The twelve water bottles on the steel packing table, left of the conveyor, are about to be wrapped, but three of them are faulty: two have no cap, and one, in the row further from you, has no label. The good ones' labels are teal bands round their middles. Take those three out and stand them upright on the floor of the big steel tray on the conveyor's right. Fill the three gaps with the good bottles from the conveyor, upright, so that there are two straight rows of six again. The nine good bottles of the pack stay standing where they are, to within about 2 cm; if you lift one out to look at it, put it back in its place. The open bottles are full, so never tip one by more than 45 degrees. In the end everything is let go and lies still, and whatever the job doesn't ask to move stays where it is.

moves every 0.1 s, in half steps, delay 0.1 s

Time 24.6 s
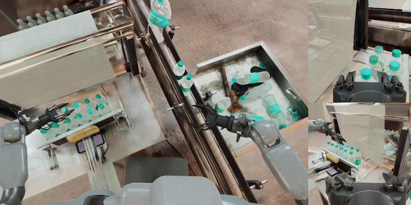C570 R539713314415540536539500592089e646692205 L384751339560548564573500432054e367709208

L517528517498500499495
L523536522500500500495
L519534516498500499494
L515526510
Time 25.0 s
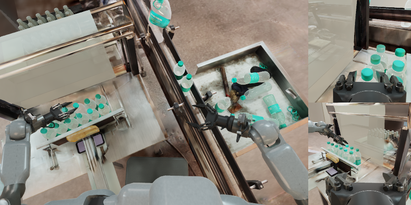C570 R539713314415540536539500592089e646692205 L387756343560547565574500432049e366706211

L506512507499500502460
L502506501499500502460
L503502499500500500464
L503500499500500500471
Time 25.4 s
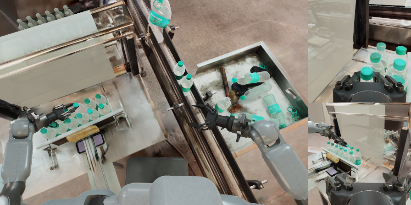C570 R539713314415540536539500592089e646692205 L388759344559548565574500432029e366704212

L503500499500500500471
L502500501500500500471
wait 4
L500488500
L500476500
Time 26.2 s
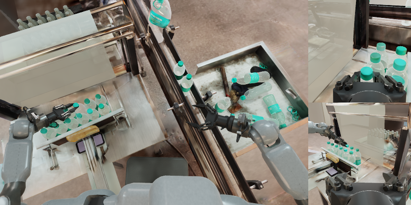C570 R539713314415540536539500592089e646692205 L388759344559548565574500432029e366705212

L499442502
L499410508
L502380512507502498490
L501372509
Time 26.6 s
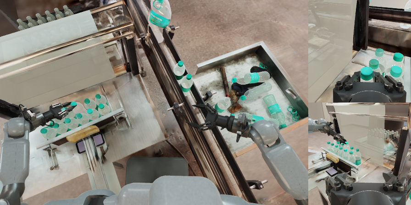C570 R539713314415540536539500592089e646692205 L388749343559550563574498432029e366706211

L499370508
L501370509
L502370507
L500370504
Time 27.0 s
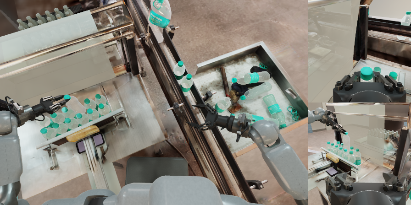C570 R539713314415540536539500592089e646692205 L388726343560549563573498432029e366705213

L503382503
L509394504
L543414495504508500490
L573424488504514500490
